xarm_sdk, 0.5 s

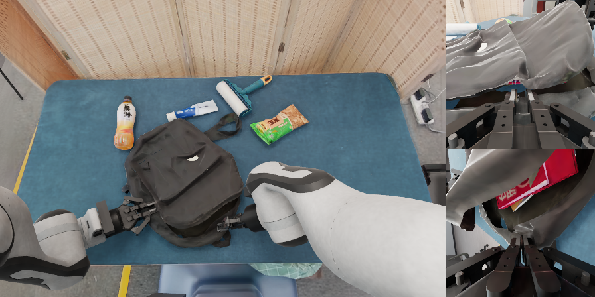R 308 9 64, -15 74 -66, 11 -65 -75, 1. L 364 235 37, 44 -82 -36, -88 -48 2, 13. Camera 220 -11 863, 39 3 -92, 3 -100 -2
right.set_servo_cartesian([307.9, 9.5, 64.0, -131.0, 0.7, 10.8])
right.set_gripper_position(14)
left.set_servo_cartesian([363.8, 235.2, 37.1, 177.6, -68.8, -59.0])
left.set_gripper_position(128)

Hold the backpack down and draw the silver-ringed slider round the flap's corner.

right.set_servo_cartesian([313.2, 5.2, 54.9, -132.0, 0.2, 11.5])
right.set_gripper_position(1)
left.set_servo_cartesian([340.8, 216.9, 34.5, 179.6, -70.3, -61.1])
left.set_gripper_position(1)
